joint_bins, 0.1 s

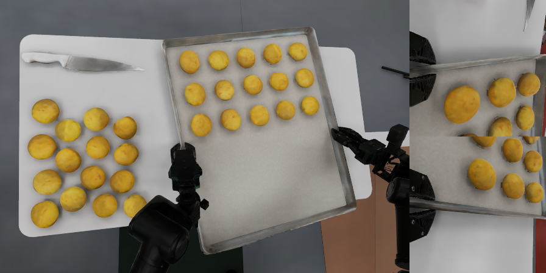R joints -38 -38 12 -35 -13 22 47, 571 -499 24, 61 29 -74, 29 -95 -13, 16. L joints -10 7 -23 -98 46 45 42, 514 73 21, 67 -6 -74, 7 -99 14, 15. Camera 449 196 857, 11 -23 -97, -2 -97 23

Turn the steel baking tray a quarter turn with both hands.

128 128 128 128 128 129 128 0 129 126 129 128 125 128 127 0
